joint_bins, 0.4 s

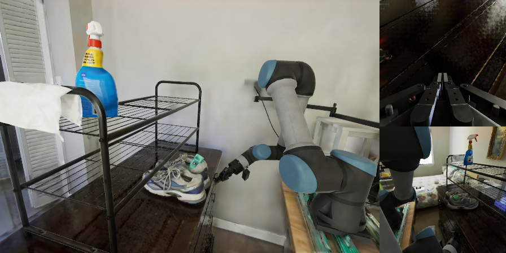R joints -246 -46 128 -139 -34 113, 455 -189 -86, 63 62 -48, -4 64 77, 1. Camera 308 691 447, 33 -91 -26, -94 -35 5

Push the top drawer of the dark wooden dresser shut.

115 100 141 158 121 108 5
